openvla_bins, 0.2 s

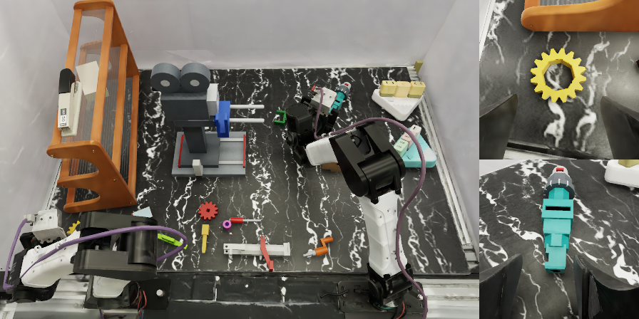R 252 -138 1095, 55 -61 57, 83 47 -30, 55. L -420 206 908, -11 -47 88, 99 -15 5, 87. Camera 921, -4 -52 -85

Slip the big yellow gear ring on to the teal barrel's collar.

128 128 128 128 128 128 161 128 128 128 128 128 128 255
